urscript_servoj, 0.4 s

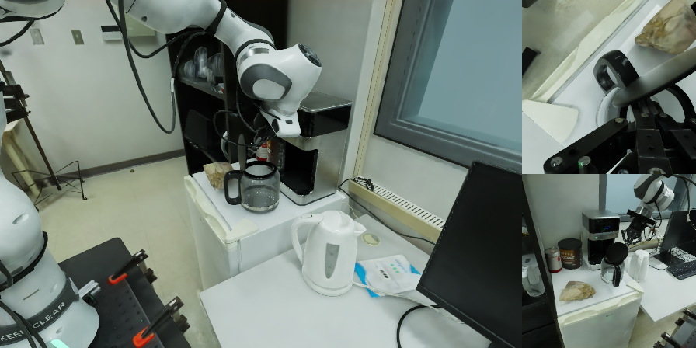R joints 17 15 -24 -112 40 110 33, 575 62 240, -5 53 -85, 86 46 24, 0. Camera 110 -490 576, 59 64 -50, 74 -68 0
servoj([0.2907, 0.2661, -0.4220, -1.9515, 0.7025, 1.9285, 0.5788])
rq_move(254)

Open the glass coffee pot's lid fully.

servoj([0.3003, 0.2428, -0.4256, -1.9716, 0.6880, 1.9369, 0.6145])
rq_move(255)
